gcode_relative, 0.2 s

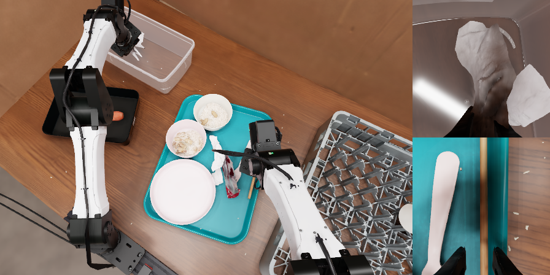R 386 23 43, 28 10 -96, 26 -97 -2, 19. L 524 597 51, 39 27 -88, 92 -17 36, 9. Camera 133 27 773, 31 21 -93, 55 -84 -1

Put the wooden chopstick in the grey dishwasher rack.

T1 G91 G1 X-0.8 Y0.0 Z-4.4 A0.0 B0.1 C-0.4 S18.1
T2 G91 G1 X0.0 Y0.0 Z0.0 A0.0 B0.0 C0.0 S4.7
